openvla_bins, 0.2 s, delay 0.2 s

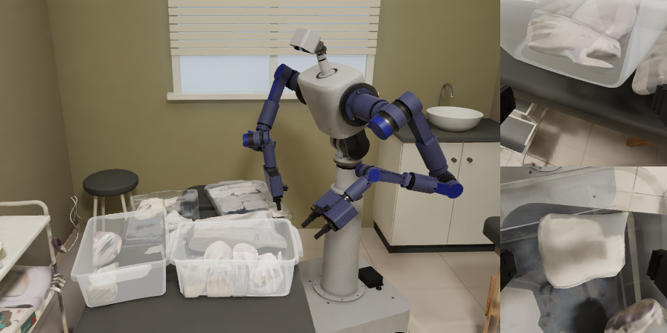R 110 151 1909, 16 92 35, 15 33 -93, 78. L 206 212 1567, -76 65 -7, -35 -31 88, 82. Camera 863, 0 -94 -34

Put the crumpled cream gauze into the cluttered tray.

100 130 111 129 166 126 253 128 128 128 128 128 128 255
